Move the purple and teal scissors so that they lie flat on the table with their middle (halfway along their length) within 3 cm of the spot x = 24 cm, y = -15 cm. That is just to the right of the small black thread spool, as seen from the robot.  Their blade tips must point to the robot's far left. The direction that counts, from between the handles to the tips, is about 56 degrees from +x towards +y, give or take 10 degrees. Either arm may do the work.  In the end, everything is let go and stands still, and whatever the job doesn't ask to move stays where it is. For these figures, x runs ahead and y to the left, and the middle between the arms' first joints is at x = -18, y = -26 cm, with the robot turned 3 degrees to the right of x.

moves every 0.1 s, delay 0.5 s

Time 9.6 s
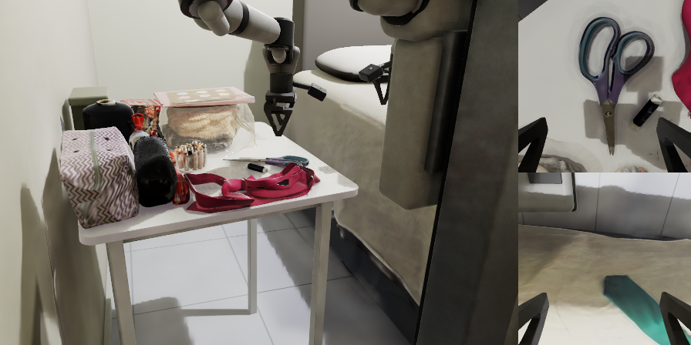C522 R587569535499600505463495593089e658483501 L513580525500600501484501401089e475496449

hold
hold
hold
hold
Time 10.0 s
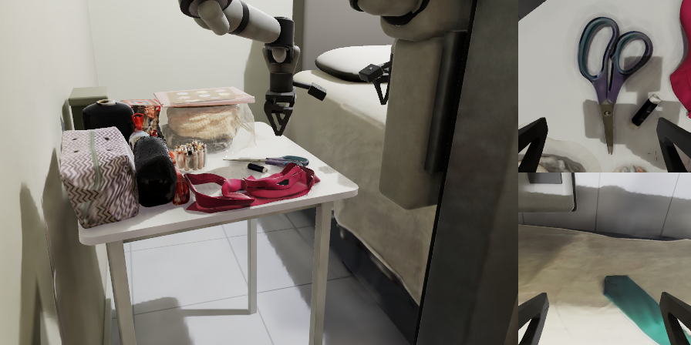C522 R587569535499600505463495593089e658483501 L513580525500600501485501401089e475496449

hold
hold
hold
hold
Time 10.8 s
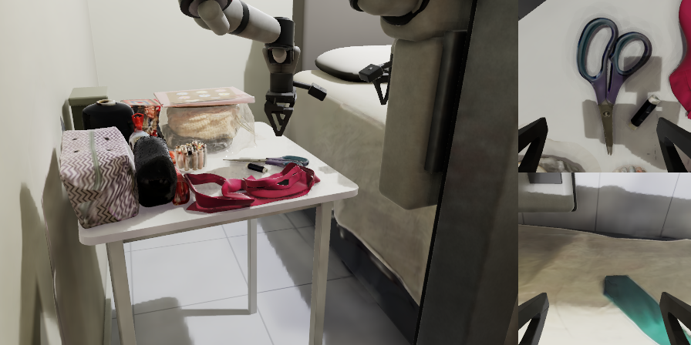C522 R587569535499600505463495593089e658483501 L513580524500600500485500401089e475496449

done
